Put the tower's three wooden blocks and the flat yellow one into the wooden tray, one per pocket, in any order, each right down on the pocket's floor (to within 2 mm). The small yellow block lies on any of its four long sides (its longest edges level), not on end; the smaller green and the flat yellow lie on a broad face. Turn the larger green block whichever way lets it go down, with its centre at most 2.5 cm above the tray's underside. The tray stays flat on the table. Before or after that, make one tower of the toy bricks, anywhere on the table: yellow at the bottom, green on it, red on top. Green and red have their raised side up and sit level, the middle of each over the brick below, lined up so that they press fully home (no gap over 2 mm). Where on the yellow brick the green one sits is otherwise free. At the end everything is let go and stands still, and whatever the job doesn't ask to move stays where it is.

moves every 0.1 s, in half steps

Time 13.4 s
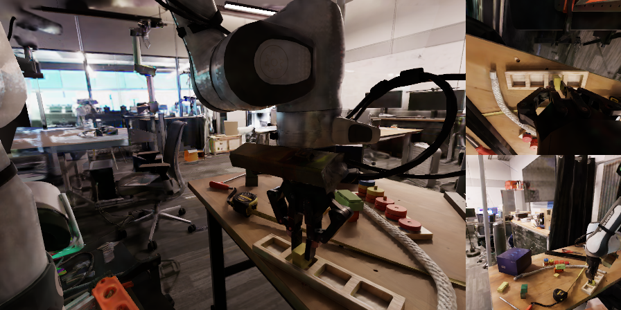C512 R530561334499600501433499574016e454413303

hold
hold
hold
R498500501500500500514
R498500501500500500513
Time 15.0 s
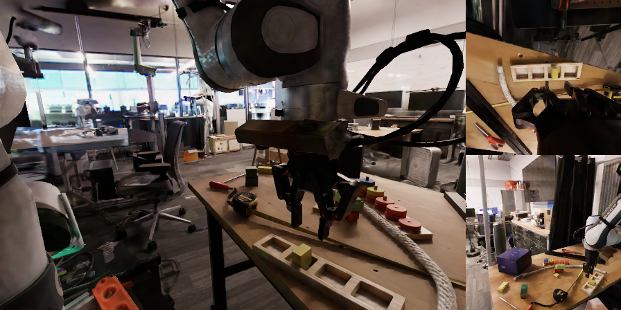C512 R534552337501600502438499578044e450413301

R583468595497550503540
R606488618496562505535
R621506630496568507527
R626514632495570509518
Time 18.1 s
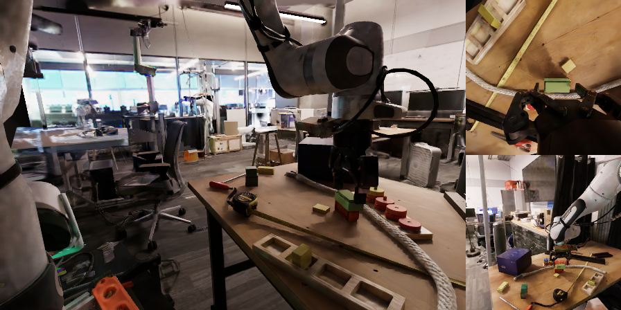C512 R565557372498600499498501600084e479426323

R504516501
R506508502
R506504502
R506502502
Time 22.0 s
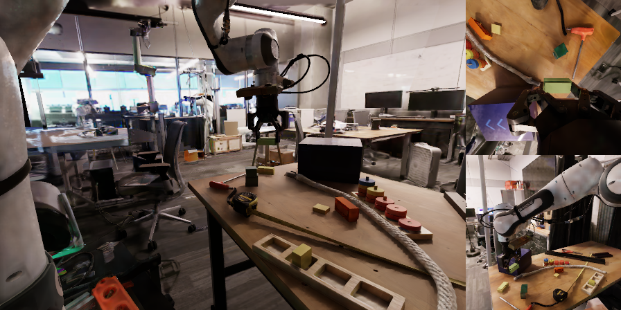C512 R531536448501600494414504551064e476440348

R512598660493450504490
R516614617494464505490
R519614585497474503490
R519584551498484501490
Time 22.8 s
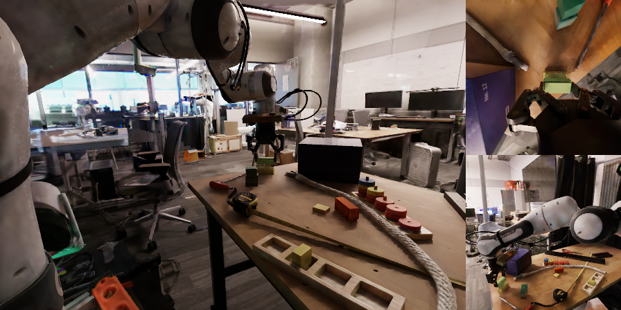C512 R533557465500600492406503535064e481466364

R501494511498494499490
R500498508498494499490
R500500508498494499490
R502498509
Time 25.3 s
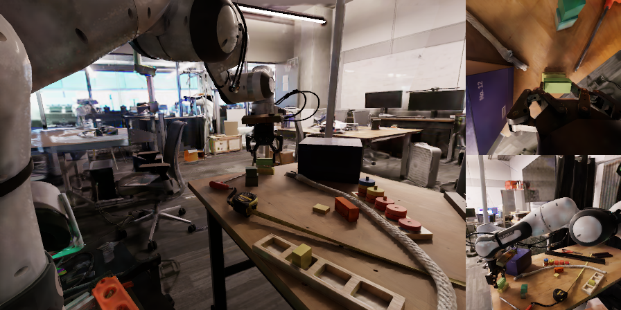C512 R532558465501600490405504532064e480467365

R498500487
R499502487
R499500489
R499500489
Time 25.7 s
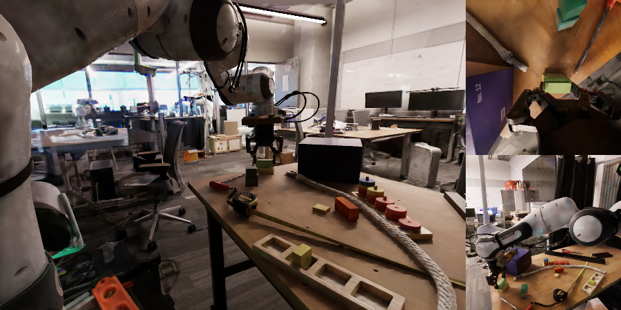C512 R532559464501599490405504532064e480467365

R498500491
R498500491
R498500491
R498504491
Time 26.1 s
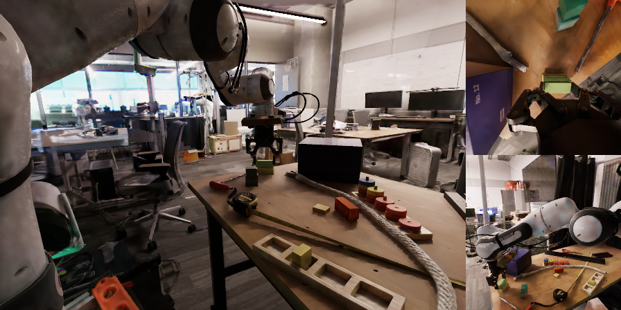C512 R532560464501599490405504532064e480467365

R500506492
R500506492
R500504492
R498504491
R498504491
R499506489
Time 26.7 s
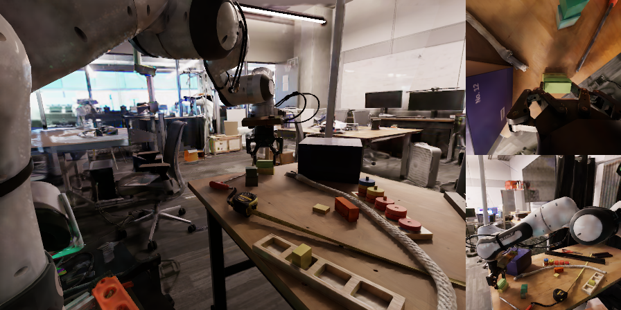C512 R532560465501600491405504532064e480466364

R497506489
R495504488
R494506492
R495506494
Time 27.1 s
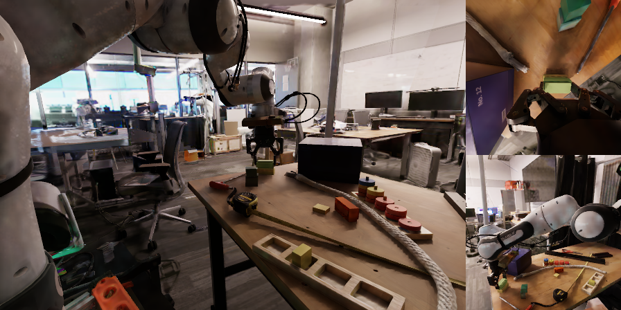C512 R532560463501600491405504532064e480464364

R496506499
R496506499
R498506501
R498506501
R498506501
R498506501
R498506501
R498506501
R498506499
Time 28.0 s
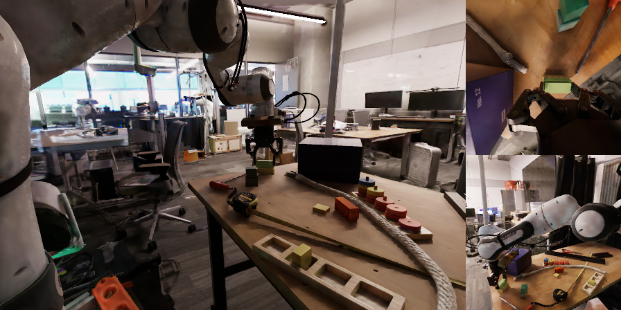C512 R532560463501600491405504532064e480464363

R500506500
R500506500
R501502496
R500498494
R499500489
R499500487
R500500485
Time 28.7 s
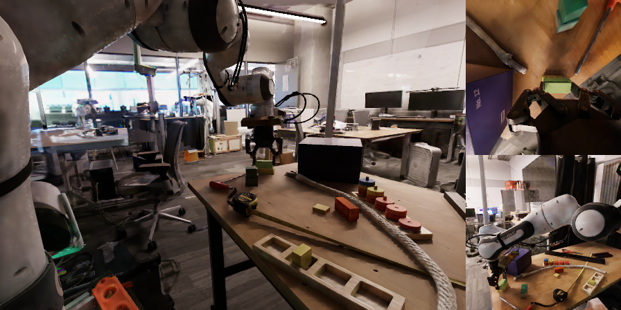C512 R531560463501600491405503532064e480464363

R504500485
R510498486
R513498485
R515498485
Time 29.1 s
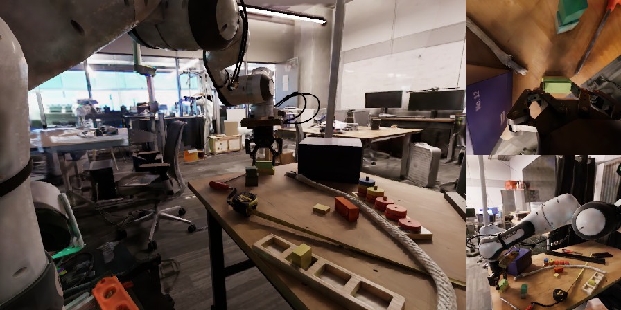C512 R531560462500600491405503532064e481463363

R517500484
R517500486
R517500486
R517502486
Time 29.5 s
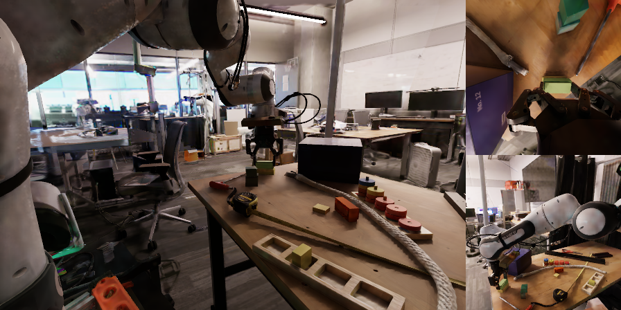C512 R531560462500600491405503533064e481463363

R514504487
R514504487
R514504487
R514504487
R514504487
R514504487
R514504487
R514504487
R514504487
R514504487
R514504487
R514504487
R514504487
R514504487
R514500487
R514496487
R513496485
R513496485
R513498483
R515498484
R515498485
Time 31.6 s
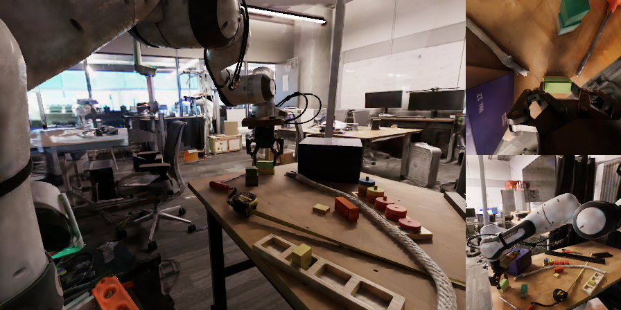C512 R532560461500600491406503533064e481462362

R517498486
R516500488
R514500487
R514502487
R514504487
R514504487
R514504487
R514504487
R514504487
R514504487
R514504487
R514504487
R514504487
R514504487
R513504489
R513504489
R513504489
R513504489
R511500491
R509494492
R509496492
R509496492
R509496492
R509496492
R509496492
R509496492
R509496492
R509496492
R507496496
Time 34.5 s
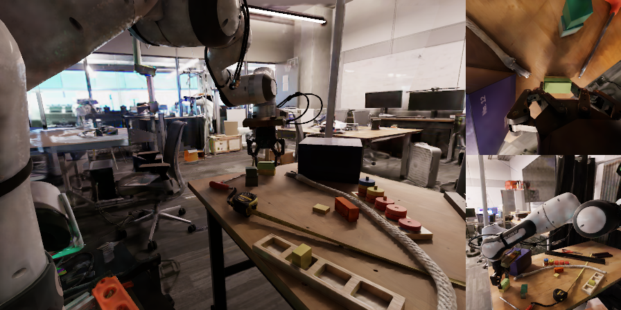C512 R533560460501600490405504532064e481462362

R504494501
R503492505
R503492505
R502492507
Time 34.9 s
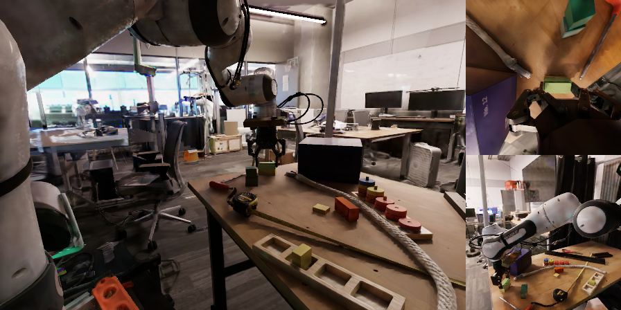C512 R533561459501599490405504532064e481462362

R500492506
R498492508
R498492508
R496494505
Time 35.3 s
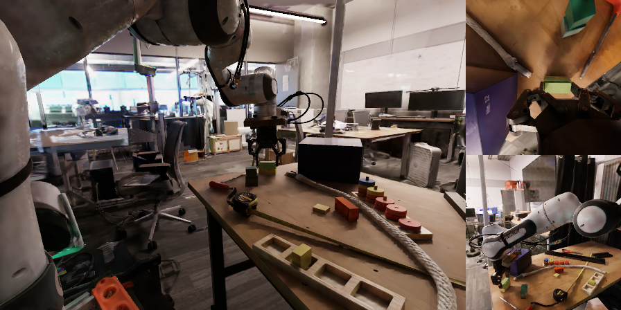C512 R534560460501600491405504532064e481461362

R496496505
R497498503
hold
hold
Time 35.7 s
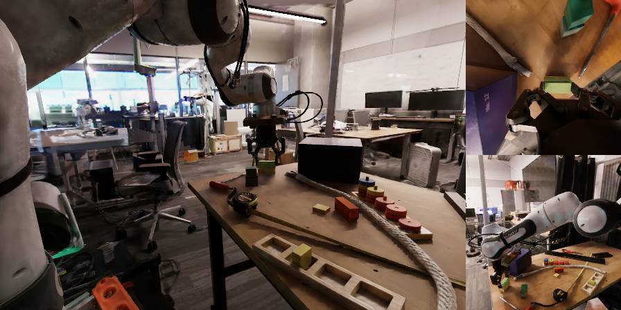C512 R533559460501600491405504532064e481461362

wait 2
R501502502
R503502505
R501502504
R501504504
R501504504
R501504502
R504504501
R504504499
R502504499
R502504499
R501504498
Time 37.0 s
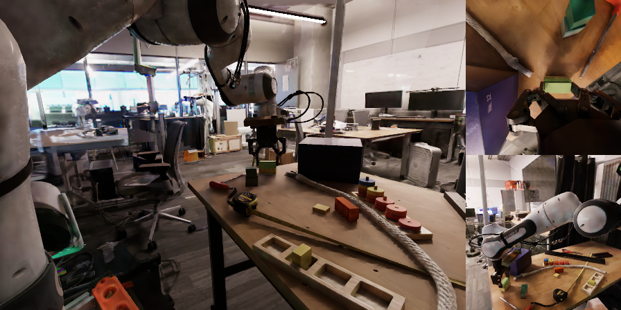C512 R534560459502600490405505532064e481461362

R500504500
R500506500
R500506500
R500508500
R500508500
R500508500
R500508500
R500508500
R499506502
R499504502
hold
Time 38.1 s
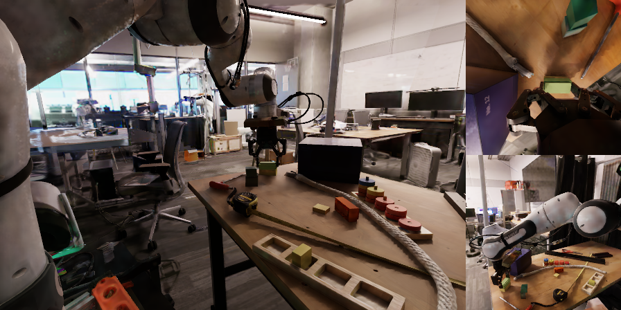C512 R534560459502600490405505532064e481461362

hold
R500502500503498503490
R500504500508498502490
R498504499510498503490
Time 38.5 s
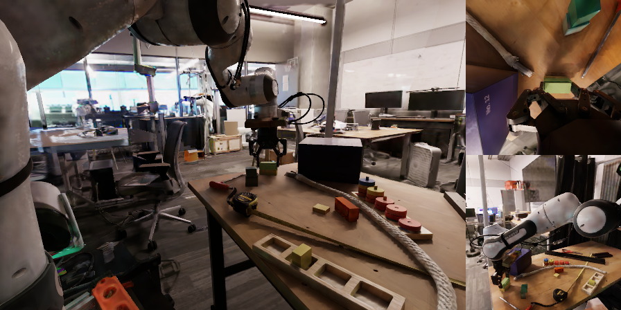C512 R535561460502600493405504532064e481461361

R495504496510500503490
R491506493508500502490
R490506493508500502490
R487508494507498504490
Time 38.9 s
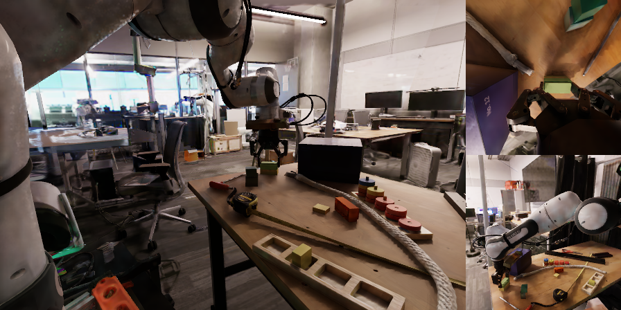C512 R535561461501600498405502532064e482459360

R485512494509498505490
R485510494507498504490
R485510494
R485510494
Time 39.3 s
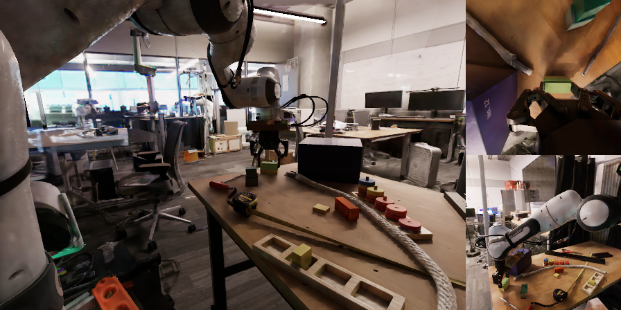C512 R535561461501600501405500532064e483458359

R485510494
R485510494
R485510494
R485510494
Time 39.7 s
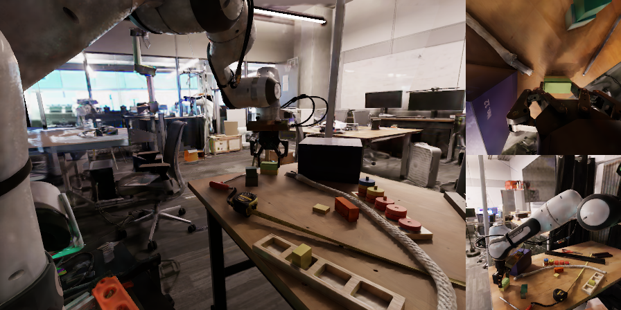C512 R535561461501600502405500532064e483457358

R485510494
R485510494
R485510494
R485510494
R485510494
R485510494
R485502494
R485494494
R486460492
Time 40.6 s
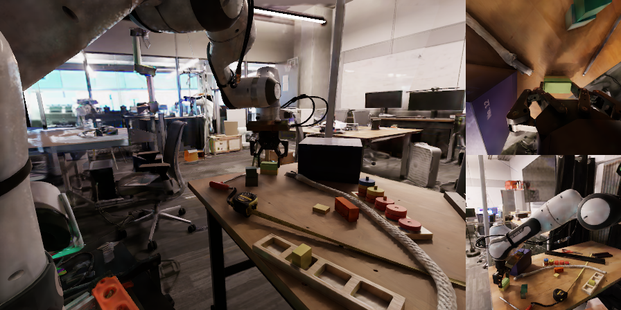C512 R535561461501600502405500532064e483456358

R486424490
R489382474498488501490
R492350456496480501490
R492354419496460501490
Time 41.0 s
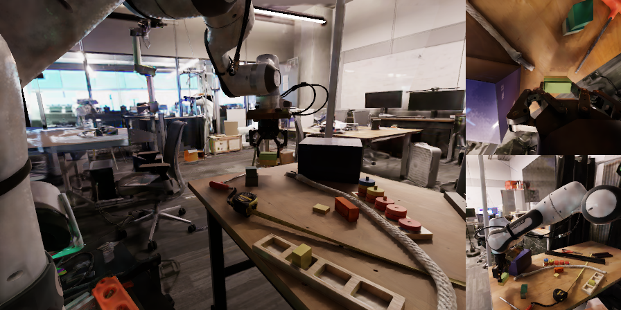C512 R535549460501600503403500525064e481450354

R493374388496444501490
R498416356494430500490
R503450338494420500490
R512474335496414501490
